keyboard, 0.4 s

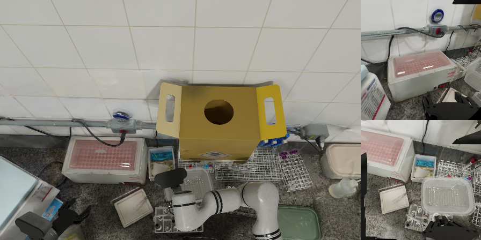R -19 966 187, -7 97 24, 97 1 25, 12. L -380 962 171, 32 60 73, 93 -3 -38, 62. Camera 1200, -1 88 48, 100 1 0

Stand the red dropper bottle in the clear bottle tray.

R> a71 f42 s1 e4 x12
